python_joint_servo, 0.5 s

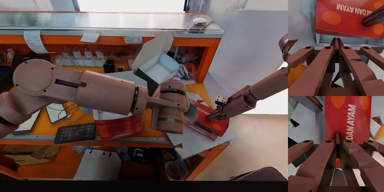R joints 14 38 -6 -115 91 65 24, 389 -271 101, 24 24 -94, 82 -57 6, 0. L joints -22 123 17 -49 -96 51 -69, 391 -188 87, 35 -38 -86, -59 -80 12, 0. Torso joints 81. Base. Head 0 46. Camera 58 0 575, 69 0 -72, 0 -100 0
right.servo_j([0.239, 0.664, -0.099, -2.012, 1.583, 1.140, 0.420])
right.gripper.move(0.000)
left.servo_j([-0.380, 2.147, 0.296, -0.861, -1.679, 0.898, -1.210])
left.gripper.move(0.000)
torso.move(0.081)
base.move(0.000, 0.000, 0.000)
head.move(0.000, 0.799)

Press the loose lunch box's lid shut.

right.servo_j([0.230, 0.667, -0.104, -2.016, 1.570, 1.131, 0.427])
head.move(0.000, 0.797)
